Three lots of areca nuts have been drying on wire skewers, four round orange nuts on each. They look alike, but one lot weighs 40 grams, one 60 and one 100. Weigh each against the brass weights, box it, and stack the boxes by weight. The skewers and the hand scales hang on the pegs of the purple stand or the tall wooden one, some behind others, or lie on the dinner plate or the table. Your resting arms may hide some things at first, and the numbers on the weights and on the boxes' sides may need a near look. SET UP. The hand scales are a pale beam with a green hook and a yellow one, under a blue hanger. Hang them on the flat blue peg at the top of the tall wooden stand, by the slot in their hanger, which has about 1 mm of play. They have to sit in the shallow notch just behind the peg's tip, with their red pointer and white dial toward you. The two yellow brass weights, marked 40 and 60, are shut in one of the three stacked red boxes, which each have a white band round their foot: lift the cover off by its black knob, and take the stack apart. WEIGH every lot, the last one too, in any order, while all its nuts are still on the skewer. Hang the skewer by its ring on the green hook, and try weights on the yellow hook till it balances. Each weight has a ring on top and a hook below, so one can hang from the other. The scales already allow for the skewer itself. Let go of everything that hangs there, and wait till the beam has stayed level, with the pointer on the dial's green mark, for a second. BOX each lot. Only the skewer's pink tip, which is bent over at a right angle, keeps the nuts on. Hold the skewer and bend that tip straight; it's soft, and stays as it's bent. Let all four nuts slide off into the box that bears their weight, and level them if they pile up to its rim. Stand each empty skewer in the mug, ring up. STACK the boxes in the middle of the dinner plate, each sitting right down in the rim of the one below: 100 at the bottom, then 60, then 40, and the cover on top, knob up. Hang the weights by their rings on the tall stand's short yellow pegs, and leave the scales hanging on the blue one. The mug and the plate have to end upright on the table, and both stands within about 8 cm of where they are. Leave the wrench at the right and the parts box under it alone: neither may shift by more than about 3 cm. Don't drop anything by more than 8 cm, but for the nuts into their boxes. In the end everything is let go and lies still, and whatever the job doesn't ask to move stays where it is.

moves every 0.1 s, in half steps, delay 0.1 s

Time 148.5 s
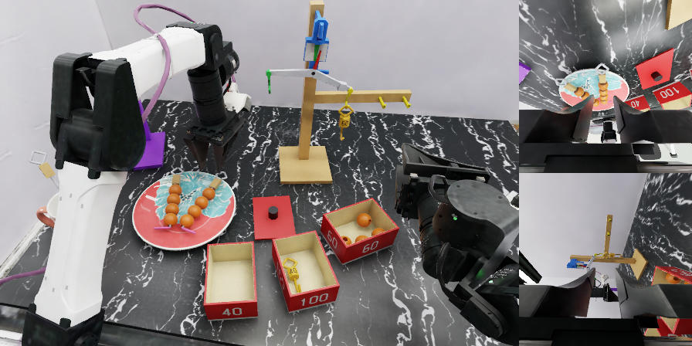C543 R560589359530502595512599494042 L473619385509600501590492457041

L500502504
L499500506
L499498506
L500498504
L500498504
L500498504
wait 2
L497518506
L497540508500498500500
L499550508
L500558504
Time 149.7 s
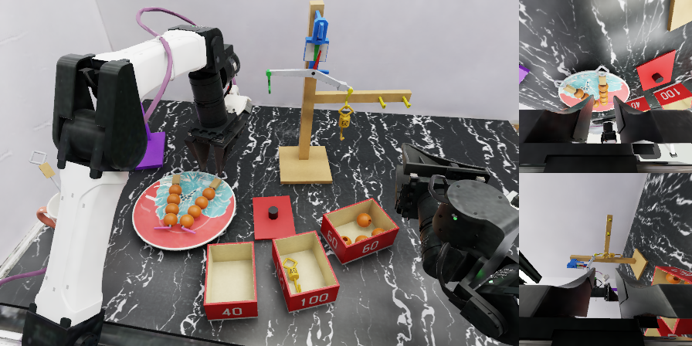C543 R560589359530502595512599494042 L474622385509600500590492457041

L502554502
L504548502
L504546502
L506548501
L504538500
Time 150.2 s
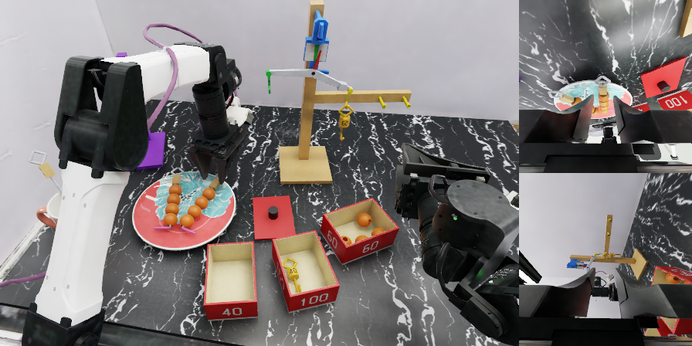C543 R560589359530502595512599494042 L474628385509600500590492457041

L502530498
L500520500
L500516496
L499514494
L499514494
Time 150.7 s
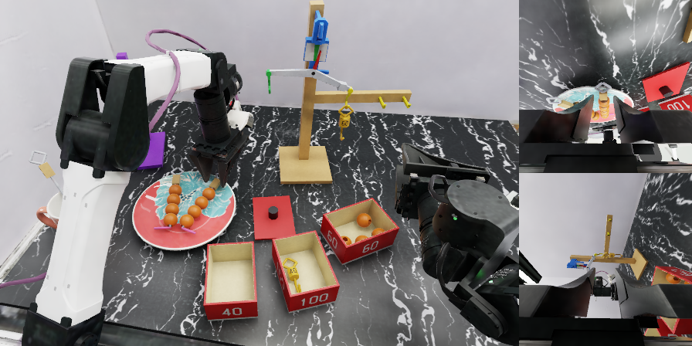C543 R560589359530502595512599494042 L474631386509600501590492457041

L499512494
L500506498
hold
hold
hold
